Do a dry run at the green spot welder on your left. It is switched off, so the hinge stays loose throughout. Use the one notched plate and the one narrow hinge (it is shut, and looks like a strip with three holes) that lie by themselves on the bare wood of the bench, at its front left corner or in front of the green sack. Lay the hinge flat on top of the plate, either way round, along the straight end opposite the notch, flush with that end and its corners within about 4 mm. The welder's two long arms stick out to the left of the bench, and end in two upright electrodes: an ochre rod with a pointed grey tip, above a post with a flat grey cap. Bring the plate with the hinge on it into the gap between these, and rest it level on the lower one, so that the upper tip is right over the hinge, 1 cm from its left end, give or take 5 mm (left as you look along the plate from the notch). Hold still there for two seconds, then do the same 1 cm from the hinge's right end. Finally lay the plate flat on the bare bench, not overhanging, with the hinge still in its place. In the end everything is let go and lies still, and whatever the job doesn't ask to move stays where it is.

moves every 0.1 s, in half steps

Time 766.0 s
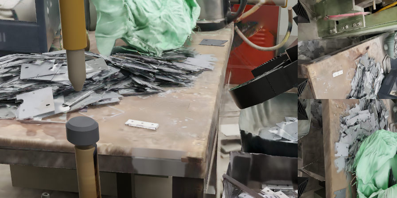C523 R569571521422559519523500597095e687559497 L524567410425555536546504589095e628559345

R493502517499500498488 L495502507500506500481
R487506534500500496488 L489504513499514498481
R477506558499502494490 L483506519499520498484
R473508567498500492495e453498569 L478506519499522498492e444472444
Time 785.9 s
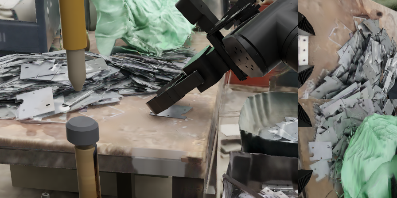C523 R536573528439576521533500594076e647526552 L498597473428564526534499594057e583560384

L499510498e477488483
L497506495
L501506497
L501506497
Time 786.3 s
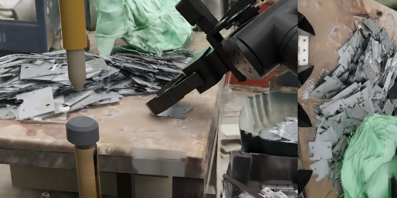C523 R536573528439576521533500594076e647526552 L497597473428564526534499594057e580558382

L501506497
L501506497
L501506497
L501506497
L501504497
L501504497
L501504497
L501504497
L501504497
L501504497
L501504497
L501504497
L501504497
L500502496
L501498493
L501502493
L501504493e485492485
L500504496e486492487
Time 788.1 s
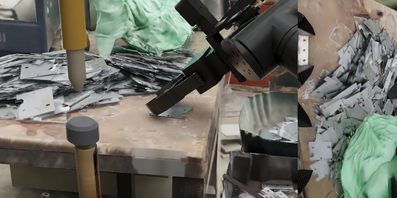C523 R536573528439576521533500594076e647526552 L497597472428564527534498594057e579558380

L500504496
L500504496
L500504496
L500504496
L501504497
L501504497
L500504496
L501504497
L501504497
L500504496
L501504497
L501504497
L500504496497502499514
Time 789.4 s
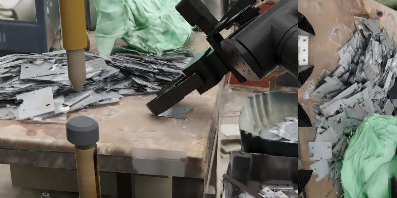C523 R536573528439576521533500594076e647526552 L497597472428564527534499594057e578557380

L500502496
L499500498500500500508
L500494504
L501494506501500502508e485492494
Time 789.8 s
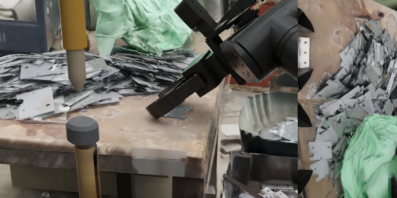C523 R536573528439576521533500594076e647526552 L498598471428564526534500594068e578557379

L501494506500500500509e483490493
L498478501500502500507
L500464500
L513462495501498502507
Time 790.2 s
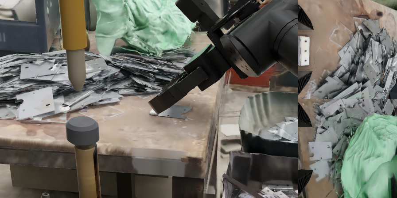C523 R536573528439576521533500594076e647526552 L498595471428565526535500594076e576556378

L527470492501498502507
L534484491503500501506
L527490492
L521492493e495496482
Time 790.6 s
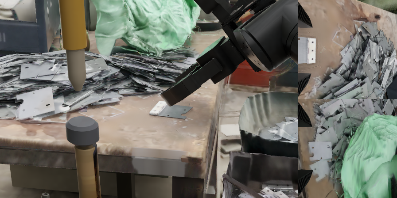C523 R536573528439576521533500594076e647526552 L504591469428564526534500594082e578557375

L512494498e489492488
L511496499
L512494498
L516498496
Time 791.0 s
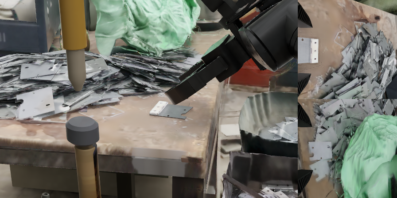C523 R536573528439576521533500594076e647526552 L505590468427564526534500594082e578557373

L519502497
L519502497
L515502499
L511502499
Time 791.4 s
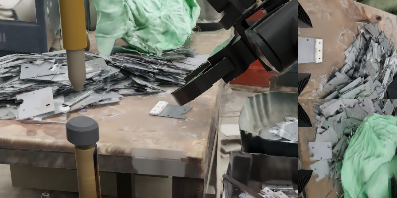C523 R536573528439576521533500594076e647526552 L508591468428564527534500594082e579557372

L507500501
hold
hold
hold
hold
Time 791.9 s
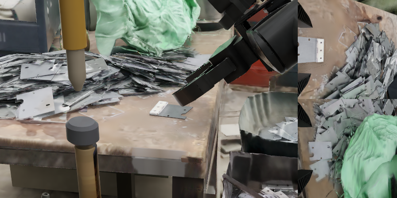C523 R536573528439576521533500594076e647526552 L509591468428564526534500594083e579558372

hold
hold
hold
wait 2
L496516500
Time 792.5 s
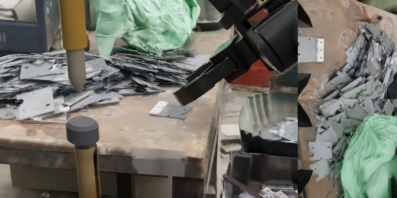C523 R536573528439576521533500594076e647526552 L508591468428564527534499594083e579557372

L492530502
L494540501
L498538501
L504530503
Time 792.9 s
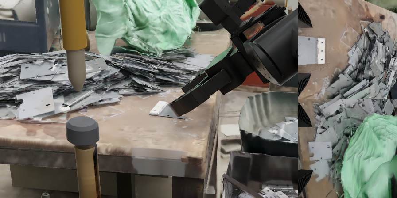C523 R536573528439576521533500594076e647526552 L507596468427563526534500594083e579558372

L505522502
L505512502499500498488
L504508500499500498488
L503506501499500498480
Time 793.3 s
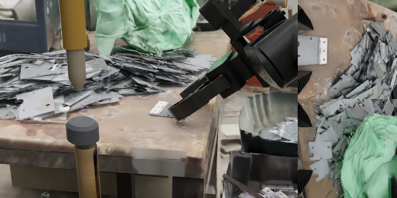C523 R536573528439576521533500594076e647526552 L507598468427564526534500594072e580558372

L503506501499500498485
L503506501499500498483
L502506499499500498489
L501506497499500498481
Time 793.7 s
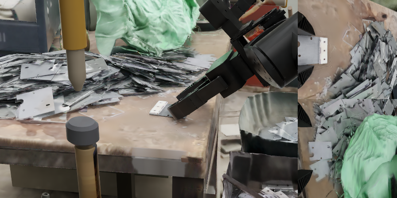C523 R536573528439576521533500594076e647526552 L507598469428564526534500594057e580558373

L501508497499500498485
L501508497499500498485
L501508497499500498486
L502508499
L502500499
L501492497e488494495
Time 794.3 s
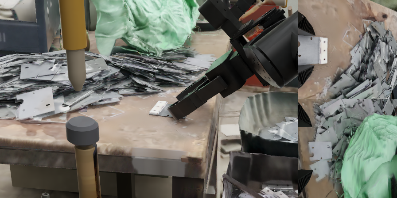C523 R536573528439576521533500594076e647526552 L507598468428564526534499594057e579558373

L501478497e486492496
L500464500
L497470504
L494484501
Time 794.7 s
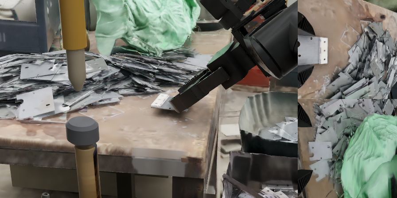C523 R536573528439576521533500594076e647526552 L508594468429565526534500594057e578557372

L496494500
L497494499
L498494501
L498496501
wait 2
L497480495
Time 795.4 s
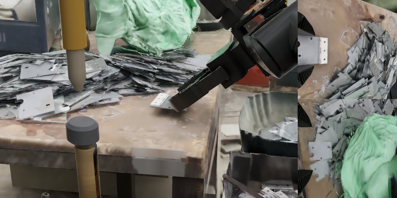C523 R536573528439576521533500594076e647526552 L508593468428565526534500594057e577557372

L499464489
L494456464501496502490
L497462445
L498470433500496500490
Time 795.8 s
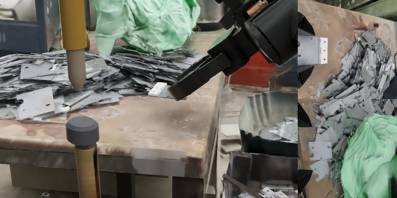C523 R536573528439576521533500594076e647526552 L507585460427564525532500595057e577555366

L500472434
L500470434500496500490e516498455
L499470432e520498457
L501484456500496500490
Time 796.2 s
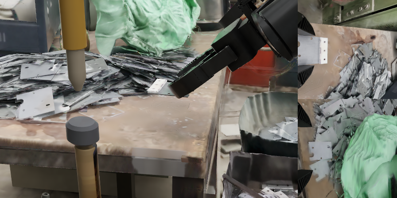C523 R536573528439576521533500594076e647526552 L506579448427564523530500595057e579554356

L499482453
L503478446499496498490
L496468429
L499482457
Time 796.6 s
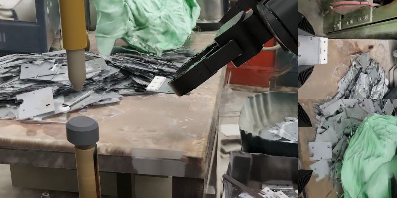C523 R536573528439576521533500594076e647526552 L506573437426564521528500596057e580551348

L499482453500496500490
L503480443
L496472429498494501490
L498484455e513488470
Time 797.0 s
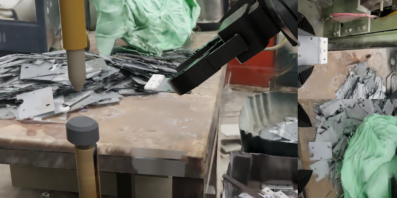C523 R536573528439576521533500594076e647526552 L505569426426564519525500597057e582546339

L501484456
L503482443502498499490
L496474429500494500490
L500486454
